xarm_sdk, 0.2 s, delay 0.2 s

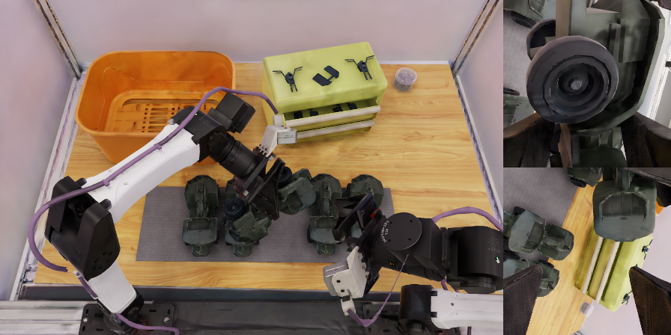R 123 -136 254, 43 66 -61, 51 38 77, 83. L 180 -4 210, -29 -74 -60, -69 -28 67, 59. Camera -183 21 969, 51 2 -86, 1 -100 -1
right.set_servo_cartesian([122.6, -136.3, 254.1, 128.5, -10.0, 139.2])
right.set_gripper_position(835)
left.set_servo_cartesian([180.3, -4.3, 210.4, 132.0, -25.3, -42.7])
left.set_gripper_position(594)

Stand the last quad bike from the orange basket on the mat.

right.set_servo_cartesian([124.8, -126.6, 266.9, 128.2, -7.5, 145.3])
right.set_gripper_position(850)
left.set_servo_cartesian([158.8, -32.4, 212.5, 120.9, -23.4, -40.8])
left.set_gripper_position(187)
